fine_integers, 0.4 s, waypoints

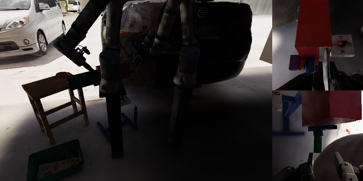R 368 24 637, 34 38 -86, 81 34 47, 36. L 229 364 646, 27 -58 -77, -92 -38 -3, 14. Camera -888 276 1096, 85 -18 -49, -20 -98 0
36838,2374,63690,15653,25013,7985,3649,22871,36378,64619,22011,-14917,8256,1435

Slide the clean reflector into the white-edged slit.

36835,2386,63697,15652,25007,7977,3591,22903,36407,68228,22009,-14912,8253,1392
